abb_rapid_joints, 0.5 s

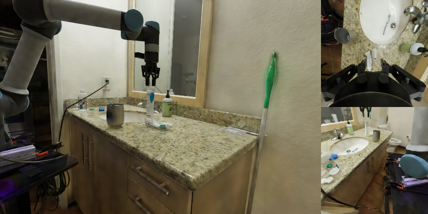R joints -234 -66 70 -93 -90 -134, 496 -458 223, 0 0 -100, 98 -18 0, 46. Camera -273 -846 222, 91 39 -15, 40 -92 4
MoveAbsJ [-234.2,-66.5,69.7,-93.4,-90.0,-133.9], vmax, fine, tool0;
g_MoveTo 45.7;

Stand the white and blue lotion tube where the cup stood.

MoveAbsJ [-234.0,-66.1,70.1,-93.9,-90.1,-133.1], vmax, fine, tool0;
g_MoveTo 45.8;
